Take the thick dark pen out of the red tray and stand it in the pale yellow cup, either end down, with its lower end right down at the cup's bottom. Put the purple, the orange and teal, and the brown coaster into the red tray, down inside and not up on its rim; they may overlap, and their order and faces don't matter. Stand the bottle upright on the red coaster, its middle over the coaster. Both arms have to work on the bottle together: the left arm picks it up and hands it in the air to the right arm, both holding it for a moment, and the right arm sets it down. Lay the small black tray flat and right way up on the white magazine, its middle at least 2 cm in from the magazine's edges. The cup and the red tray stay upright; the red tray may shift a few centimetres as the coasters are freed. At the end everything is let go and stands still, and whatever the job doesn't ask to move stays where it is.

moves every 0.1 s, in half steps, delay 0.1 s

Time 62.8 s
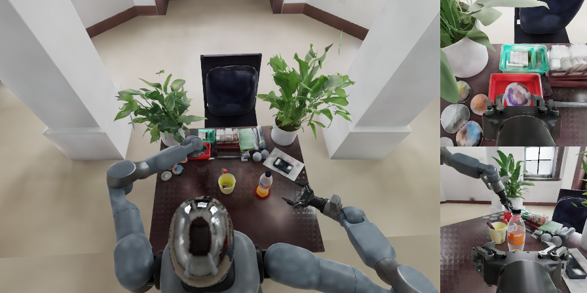C557 R571776366427535558562499578102e624696250 L462805441499588547600501500061e400710345

L489536517491498501490
L491530511493498501490
L497532507494500500490
L498532504494500500490
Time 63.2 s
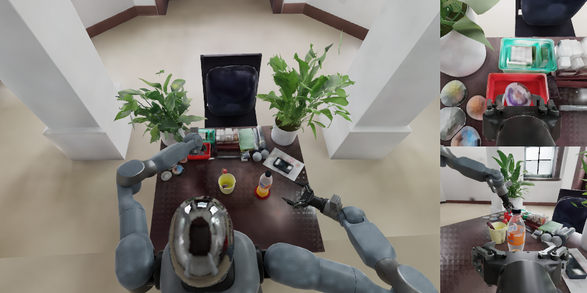C557 R571776366427535558562499578102e624696250 L461813445499591541600501500061e406713347

L493524506496498500490e525496508
L498518506496498500490e524490510
L497510507
L497508507
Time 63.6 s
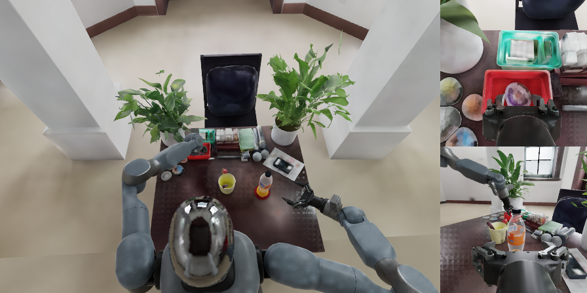C557 R571776366427535558562499578102e624696250 L460818445499593538600501500061e410714348

L498512504
L500516500
L500516500
L499510502500500500514
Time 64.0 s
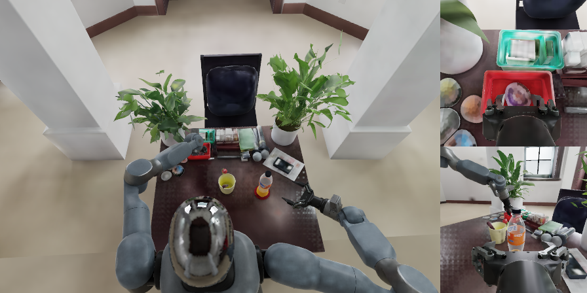C557 R571776366427535558562499578102e624696250 L460820446499593538600501501061e412714349

L499504502500500500511e507490505
L502500501500500500509e505488504
L500496504
L501498503
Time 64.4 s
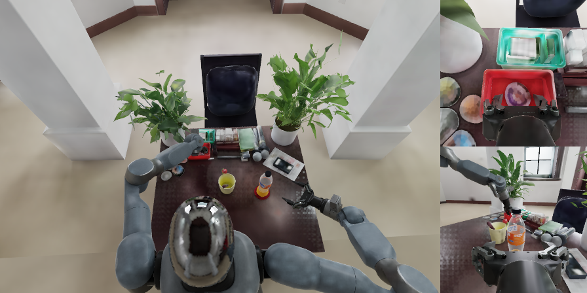C557 R571776366427535558562499578102e624696250 L460821446499593538600501501071e413714349

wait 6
L502480496502502501500
L500462494504502500500
L499446491516510498500
L501440487527516498500
